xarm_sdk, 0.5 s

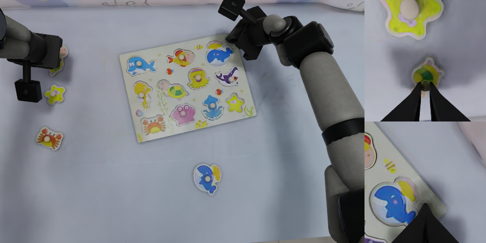R 580 -227 19, 26 44 -86, 87 -50 1, 0. L 542 208 20, 17 -2 -99, 16 99 1, 11. Camera 292 -55 620, 14 -6 -99, -5 -100 6
right.set_servo_cartesian([579.5, -226.7, 18.9, 179.5, -30.5, 60.4])
right.set_gripper_position(0)
left.set_servo_cartesian([542.0, 207.6, 19.6, 179.7, 9.6, 170.5])
left.set_gripper_position(105)

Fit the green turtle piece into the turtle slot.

right.set_servo_cartesian([579.7, -226.8, 18.9, 179.3, -30.5, 60.3])
left.set_servo_cartesian([534.7, 179.2, 55.2, 180.1, 9.6, 179.1])
left.set_gripper_position(37)
